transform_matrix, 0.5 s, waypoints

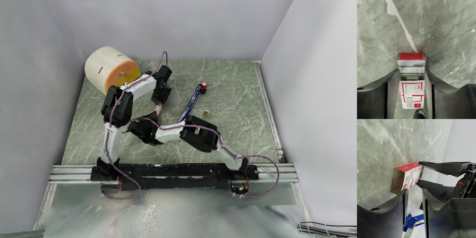R 310 114 39, 89 13 -43, 42 10 90, 21. L 392 84 21, 23 -9 -97, -39 -92 -1, 34. Camera -185 -7 936, 46 -1 -89, -1 -100 1
right matrix: -0.159 0.424 0.892 0.310 0.987 0.099 0.128 0.114 -0.034 0.900 -0.434 0.039; gripper: 0.021
left matrix: 0.891 -0.390 0.233 0.392 -0.380 -0.921 -0.087 0.084 0.248 -0.011 -0.969 0.021; gripper: 0.034

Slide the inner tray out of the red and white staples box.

right matrix: -0.191 0.428 0.883 0.311 0.981 0.070 0.179 0.118 0.015 0.901 -0.434 0.053
left matrix: 0.885 -0.414 0.214 0.382 -0.403 -0.910 -0.092 0.082 0.233 -0.005 -0.973 0.023; gripper: 0.031
